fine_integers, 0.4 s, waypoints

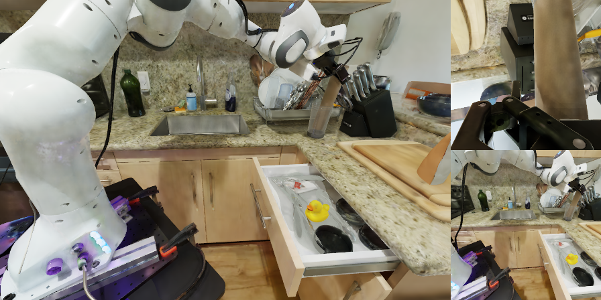R 884 -205 267, 75 -29 -60, 51 83 23, 83. Camera 26 -439 346, 62 63 -46, 71 -70 0
88411,-20522,26728,7178,20976,-401,8318

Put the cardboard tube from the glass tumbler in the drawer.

88249,-20438,26746,7164,21003,-449,4369
